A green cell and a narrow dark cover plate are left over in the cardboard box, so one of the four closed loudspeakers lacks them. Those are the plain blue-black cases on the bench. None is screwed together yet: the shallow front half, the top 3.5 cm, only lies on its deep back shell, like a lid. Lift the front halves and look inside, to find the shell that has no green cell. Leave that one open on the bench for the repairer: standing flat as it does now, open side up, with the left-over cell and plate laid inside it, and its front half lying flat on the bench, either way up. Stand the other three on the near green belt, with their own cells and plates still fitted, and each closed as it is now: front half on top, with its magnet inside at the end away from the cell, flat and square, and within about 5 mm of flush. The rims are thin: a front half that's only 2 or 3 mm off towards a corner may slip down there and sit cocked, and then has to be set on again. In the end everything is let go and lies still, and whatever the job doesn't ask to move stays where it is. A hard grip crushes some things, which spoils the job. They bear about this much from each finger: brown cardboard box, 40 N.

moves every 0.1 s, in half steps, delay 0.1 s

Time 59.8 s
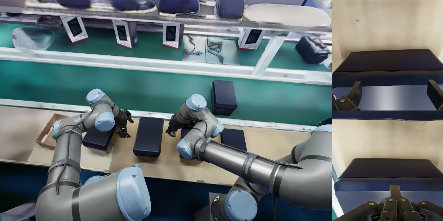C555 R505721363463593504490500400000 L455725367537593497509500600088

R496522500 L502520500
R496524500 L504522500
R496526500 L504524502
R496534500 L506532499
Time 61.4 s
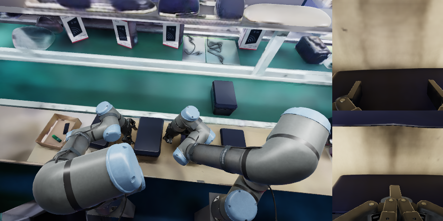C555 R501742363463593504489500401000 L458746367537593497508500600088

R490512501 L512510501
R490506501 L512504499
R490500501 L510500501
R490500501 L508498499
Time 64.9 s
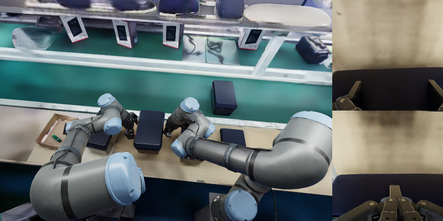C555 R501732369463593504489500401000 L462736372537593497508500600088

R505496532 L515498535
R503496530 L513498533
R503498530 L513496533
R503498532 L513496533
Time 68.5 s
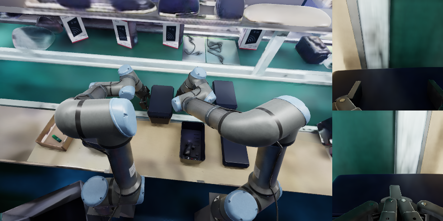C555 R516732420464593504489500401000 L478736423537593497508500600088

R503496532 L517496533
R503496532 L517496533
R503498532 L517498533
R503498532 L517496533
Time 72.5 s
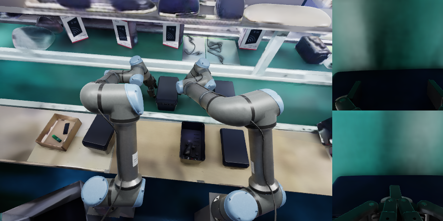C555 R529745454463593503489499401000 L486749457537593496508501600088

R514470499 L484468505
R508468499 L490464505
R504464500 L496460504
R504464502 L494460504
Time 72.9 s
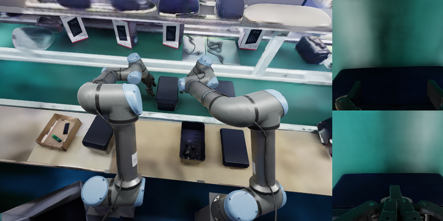C555 R531740453463593503489499401000 L484744457537593496508501600088

R504464502 L496460504
R504464502 L494462503
R504464500 L496460504
R504466500 L494462504
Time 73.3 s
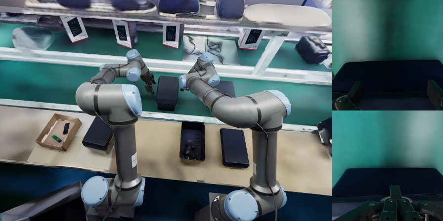C555 R532734453463593503489499401000 L483738457537593496508501600088

R504466500 L494462504
R504464502 L494464503
R504462502 L496462504
R504464502 L496460504
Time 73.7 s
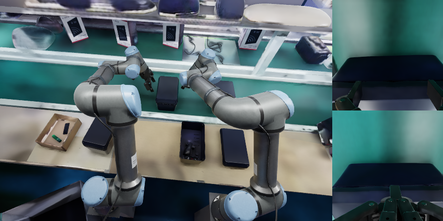C555 R532728453463593503489499401000 L483732457537593496508501600088

R504464500 L494460504
R504464500 L494460503
R504464500 L494462503
R504474502 L496470502
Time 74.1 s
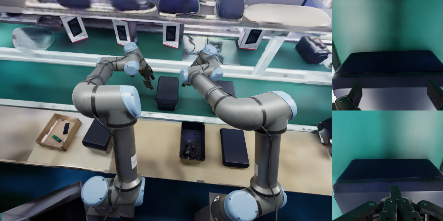C555 R533722453463593503489499401000 L482726458537593496508501600088

R502486502 L496484504
R500496500 L498492504
L498494504
L498496502
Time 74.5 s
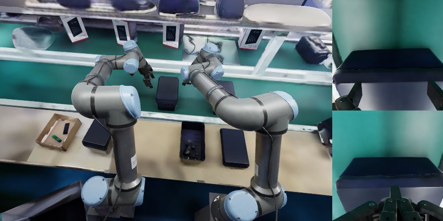C555 R533720453463593503489499401000 L482724458537593497508500600088

L498496502
L498496502
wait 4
L488498497
L449496490500502502500
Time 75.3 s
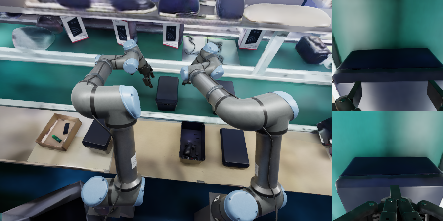C555 R533719453463593504489499401000 L482723458537593497508500600088

L392492477
L338490458500504504500
L300488435501504506500
L277486407501508506500
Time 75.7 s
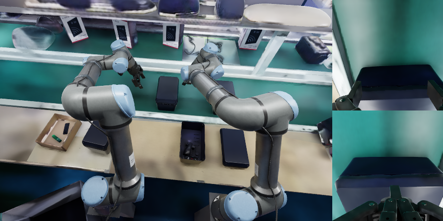C555 R533719453463593503489499401000 L461722453536593497510500600088

L269488381500508504500
L275488355498508502500
L293492335498508502500
L318494321498510500500
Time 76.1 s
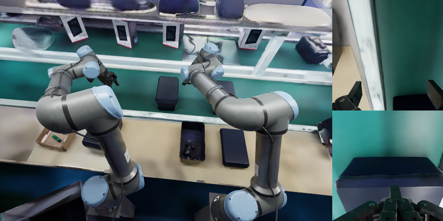C555 R533719453463593503489499401000 L420719431533594495515500599088

L348500318498510496500
L379502326497508494500
L410504341499508494500
L438506365500506496500
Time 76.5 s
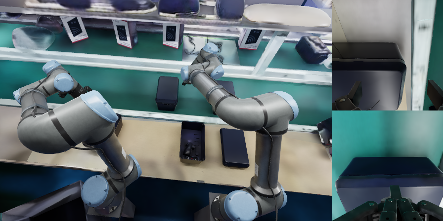C555 R533719453463593503489499401000 L392718399534594492520501598088

L463506397500506496500
L481506437
L494502472
L499502492
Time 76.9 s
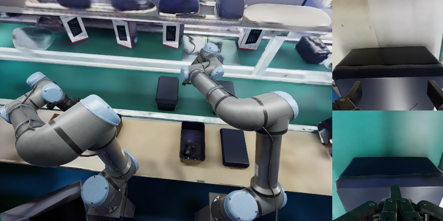C555 R533719453463593503489499401000 L385719382536593491523500597088

hold
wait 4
R488500497
R450498482498502502500
R398496461494504503500
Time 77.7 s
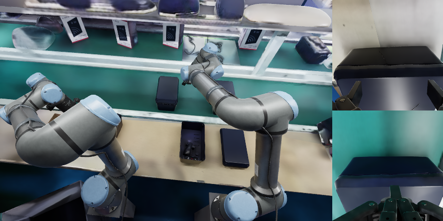C555 R532719453463593503489499401000 L385719381536593491523500597088

R346494433490506505500
R307494406488506505500
R283494378486506505500
R272492351484508505500
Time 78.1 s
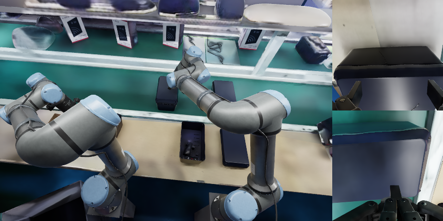C555 R504718440460592499486493401000 L385719381536593491523500597088

R273492329482508504500
R285492310480508504500
R304494302480506502500
R332494302480506502500
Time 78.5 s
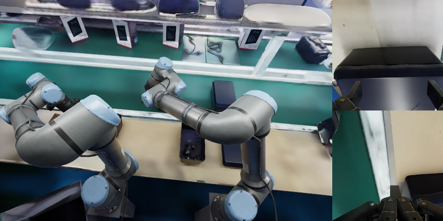C555 R463717409458590491481482403000 L385719381536593491523500597088

R362494315482506502500
R394494338484504499500
R425496374488502499500
R455498420492502499500
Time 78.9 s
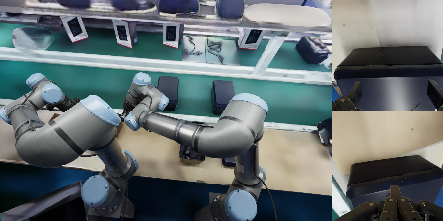C555 R439716376457589483478471407000 L385719381536593491523500597088

R481500465
R495500492
hold
hold
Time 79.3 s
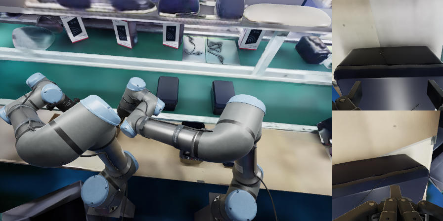C555 R435716369457588481477469408000 L385719381536593491523500597088

hold
R498512500 L500512500
R496522502 L502524500
R494532503 L504534498
R496534502 L504532498
R496534502 L504532498
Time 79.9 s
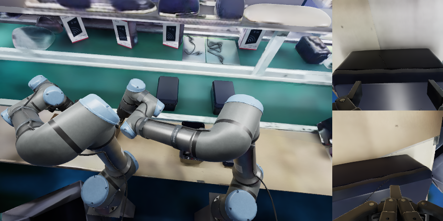C555 R435719370457588481477469408000 L386723381536593491523500597088

R496534502 L504532500
R496526502 L504524500
R498528500 L504524500
R496530500 L504524500
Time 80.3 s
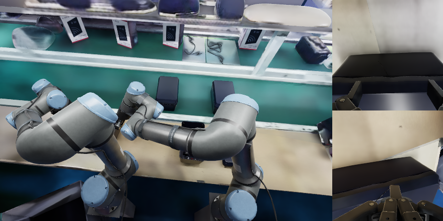C555 R434724370457588481477469408000 L386729381536593491523500597088

R496538500 L506532499
R494536501 L506532499
R496538500 L508532499
R494536501 L508530499
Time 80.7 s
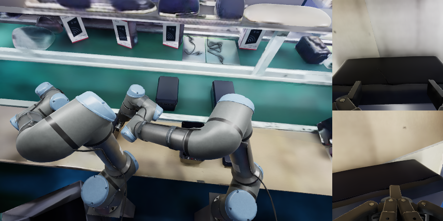C555 R433729370457588481477469408000 L387734381536593491523500597088

R496536500 L506532499
R496536500 L504532500
R498538500 L504532500500498498500
R498536500 L504528500
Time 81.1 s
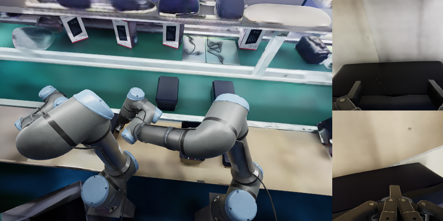C555 R432735371457588481477469408000 L388740380536593491523500597088

R496534500 L506530499
R494534501 L506530499
R494530501 L506526499
R494524501 L508520499
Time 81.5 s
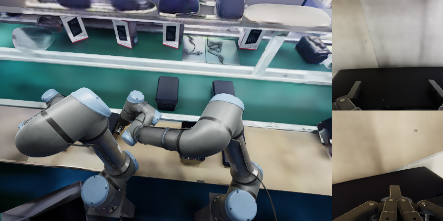C555 R431741371457588481477469408000 L389745380537593491523500597088

R492520501 L510516499
R490514503 L512510499
R488508503 L512504499
R490502503 L512500499
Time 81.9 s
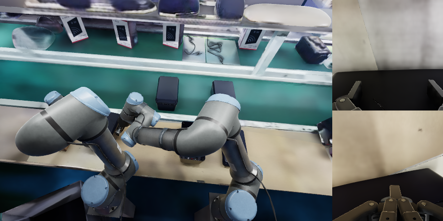C555 R430743371457588481477469408000 L390748380537593491523500597088

R492502501 L510500499
R494500501 L508498499
R496502500 L506498499
R496496500 L506494499
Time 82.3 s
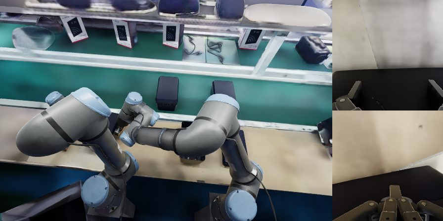C555 R429743371457588481477469408000 L391748380537593491523500597088

R496492500 L506492499
R496480500 L506480499
R494468501 L504470500
R494460501 L504464502
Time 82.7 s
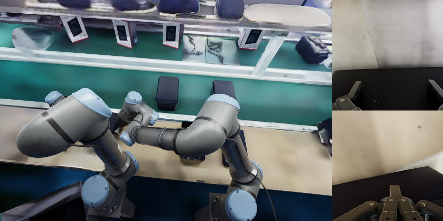C555 R429742371458588480477469408000 L391746379536593491523500597088

R494460501 L504464500
R494460501 L504466500
R494460501 L504464500
R494462501 L504466500
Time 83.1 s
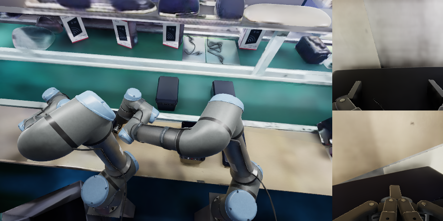C555 R429736371458589480477469408000 L391740380536593491523500597088

R494472501 L504476500
R494484501 L504488500
R494492501 L504498500
R494494501 L504498500
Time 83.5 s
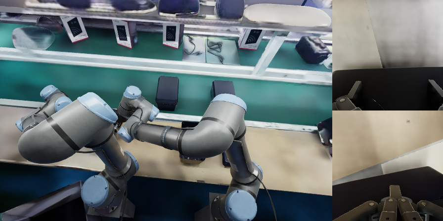C555 R429733371458589480477469408000 L391737380536593491523500597088

R494494501 L504498500
R494494501 L504498500
R494494501 L504498500
R494494501 L504498500
R494494501 L504498500
R494494501 L504498500
R494494501 L504498500
R494494501 L504498500
R494494501 L504498500
R494494501 L504498500
R499494510 L509498511
R502494522504500502500 L512498521
R507494532 L517498531500498500500
R507498534504498500500 L517498531
R507498534 L517498531
R507498532504498500500 L517498531
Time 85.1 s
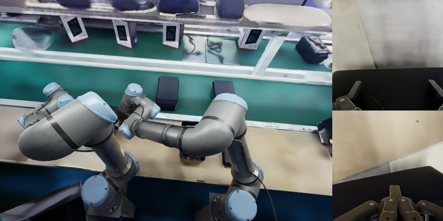C555 R431732377458589482477470407000 L393737384536593492522500598088

R507498532 L517500531500498498500
R507498532504498502500 L517500529
R505498532504498502500 L517500529
R507498530 L517498529
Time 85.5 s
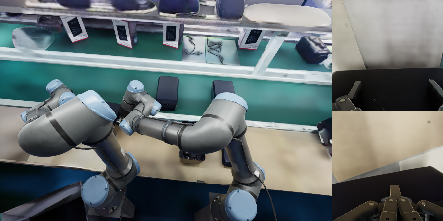C555 R433732382458589483478472406000 L395737390536593492521500598088

R507498532504498500500 L517498531
R507498532 L517498531500498498500
R507498532504498500500 L517498531
R507500534 L519498531
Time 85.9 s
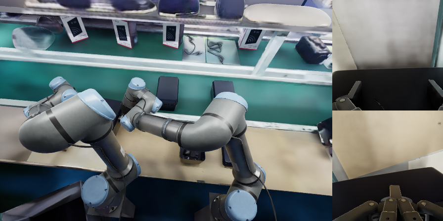C555 R435732388459590485479474406000 L397737395536593492520501598088

R507500532504498500500 L519498531
R507500530 L517500529502498498500
R507498530504498500500 L517500529
R505498532 L517500531
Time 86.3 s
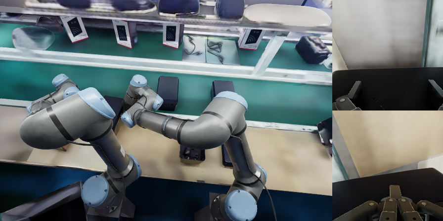C555 R437732393460590486480476405000 L399737400536593493519500598088

R507498532504498500500 L517498533
R507498532 L517498531500498500500
R507498532504498502500 L519498531
R507498534 L517498531
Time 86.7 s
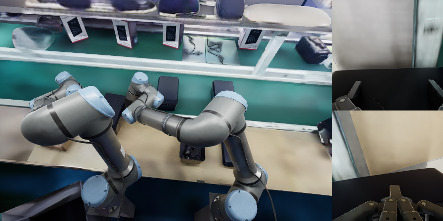C555 R439732399460591487480478404000 L401737405536593493518500598088

R507498532504498502500 L519498533
R505498530 L517498529500498498500
R505500530504498500500 L518498529
R505500530 L517498529
